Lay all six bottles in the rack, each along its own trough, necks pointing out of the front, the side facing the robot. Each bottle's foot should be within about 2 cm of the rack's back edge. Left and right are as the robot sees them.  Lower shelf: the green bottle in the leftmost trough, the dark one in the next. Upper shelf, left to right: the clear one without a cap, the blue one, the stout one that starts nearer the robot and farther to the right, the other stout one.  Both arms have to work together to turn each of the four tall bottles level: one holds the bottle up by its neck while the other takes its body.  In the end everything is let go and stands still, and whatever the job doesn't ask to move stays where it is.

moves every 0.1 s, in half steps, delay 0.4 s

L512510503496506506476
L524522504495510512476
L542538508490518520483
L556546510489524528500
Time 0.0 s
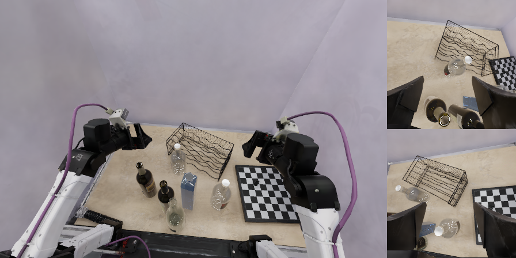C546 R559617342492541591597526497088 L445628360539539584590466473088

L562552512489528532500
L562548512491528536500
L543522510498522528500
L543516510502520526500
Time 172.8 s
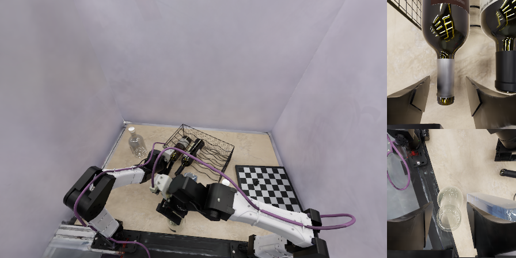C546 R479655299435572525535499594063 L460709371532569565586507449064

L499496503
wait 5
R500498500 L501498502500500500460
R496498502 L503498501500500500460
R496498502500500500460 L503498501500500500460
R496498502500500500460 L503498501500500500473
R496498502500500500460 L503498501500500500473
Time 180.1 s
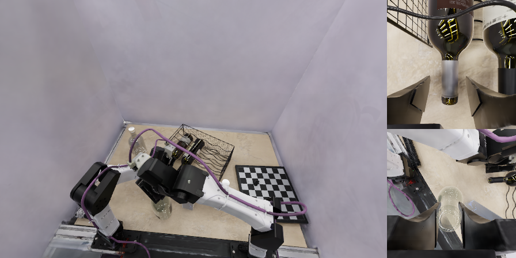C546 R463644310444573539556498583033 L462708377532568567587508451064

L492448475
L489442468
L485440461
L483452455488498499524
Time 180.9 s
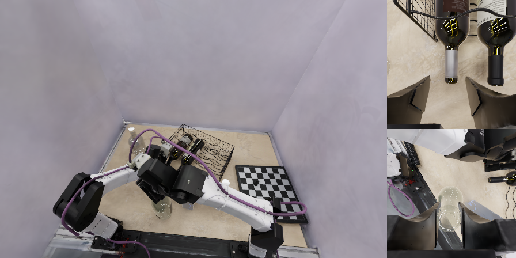C546 R463644310444573539556498583033 L460698372532567567587508451064

L477498444452470483500
L479500443451468482500
L480502441449468483500
L484502439449468483500
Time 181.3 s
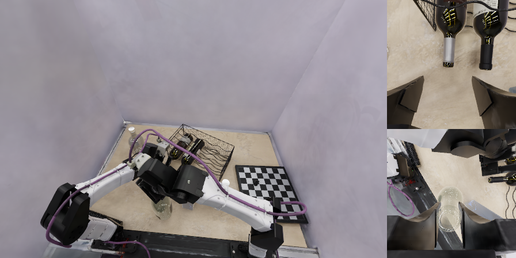C546 R463644310444573539556498583033 L457691364531573561590499456087

L485498438449468483500
L490498438449468483500
L492498437449468483500
L494498438447468483500
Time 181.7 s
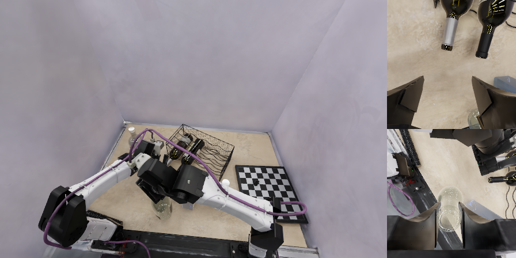C546 R463644310444573539556498583033 L454690357529582549594484471087

L496498437447468483500
L499496438446468484500
L501498437445468483500
L501498439443468483500
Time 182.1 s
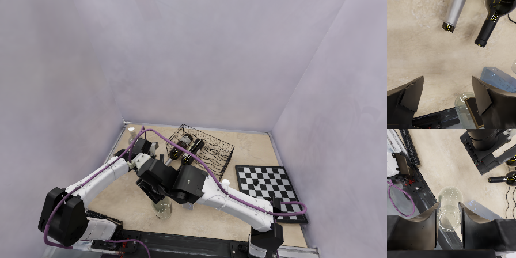C546 R463644310444573539556498583033 L453689350529588537596474488087

L503498438441468484500
L507494441441470484500
L509492440441470484500
L509488442441468484500
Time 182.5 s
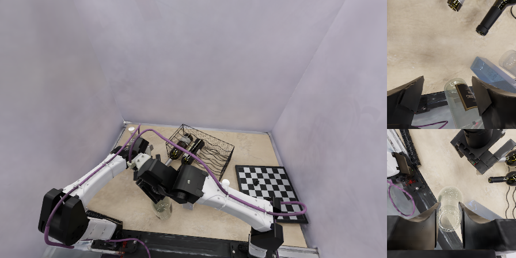C546 R463644310444573539556498583033 L452686342532592522593465512087

L509486442441468484500
L510484444441468484500
L513482445441468484500
L514480446438468483500
